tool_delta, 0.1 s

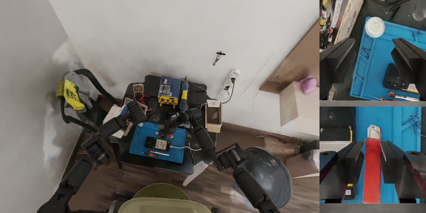R 14 1213 426, -35 93 7, 21 1 98, 20. L -128 1130 479, -1 99 17, 100 0 3, 46. Camera 1257, 1 89 46, 100 -1 0

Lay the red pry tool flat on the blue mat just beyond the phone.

R502499501500500500497 L497506499499499500501
